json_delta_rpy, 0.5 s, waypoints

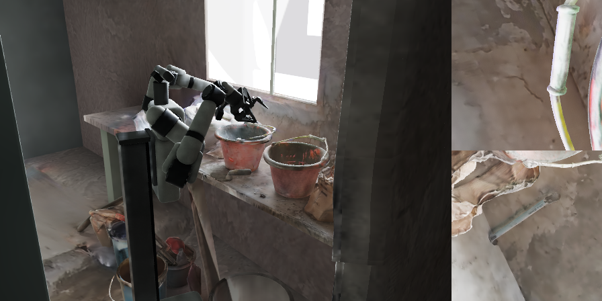R 280 -242 442, 77 6 -63, 28 86 43, 89. L 563 228 290, 70 -46 -55, -53 18 -83, 89. Camera -366 -1569 827, 35 87 -34, 93 -38 0

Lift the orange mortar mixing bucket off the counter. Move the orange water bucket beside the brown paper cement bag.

{"left": {"position": {"x": -4.8, "y": 14.0, "z": -9.2}, "rotation": {"roll": 3.2, "pitch": -0.7, "yaw": 1.2}}}
